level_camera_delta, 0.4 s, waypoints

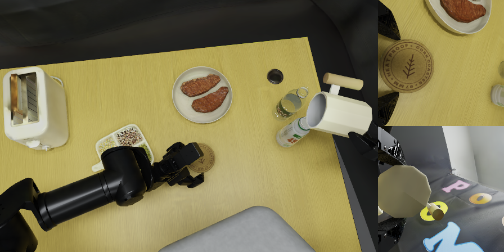R 345 639 193, -83 -44 33, 13 43 89, 80. L 22 997 154, 48 82 30, 51 1 -86, 90. Camera 1017, 0 96 26, 100 0 0

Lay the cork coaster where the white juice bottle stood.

R500500500500500500459 L589505437499497499494
